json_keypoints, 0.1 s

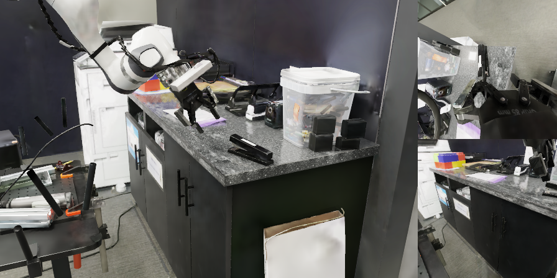R 716 -87 219, 52 -26 -82, -85 -26 -45, 65. Camera 310 -1146 579, 34 88 -34, 93 -36 0
{"arm": {"points": [654.4, -56.2, 316.6, 752.7, -75.9, 238.1, 680.0, -98.4, 199.2]}}

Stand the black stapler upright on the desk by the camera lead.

{"arm": {"points": [691.8, -71.1, 308.9, 792.2, -87.2, 232.1, 720.6, -112.3, 191.8]}}
